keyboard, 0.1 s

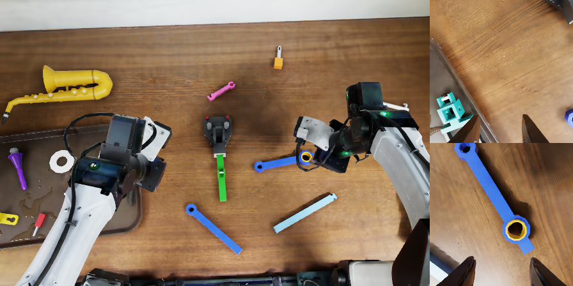R 238 782 274, -26 95 14, 38 -3 92, 41. L -142 752 240, 14 91 38, 91 3 -42, 31. Camera 890, 0 93 36, 100 0 0

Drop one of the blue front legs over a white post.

R> a3 f4 w1 q2 x1 L> a11 r3 s2 q2
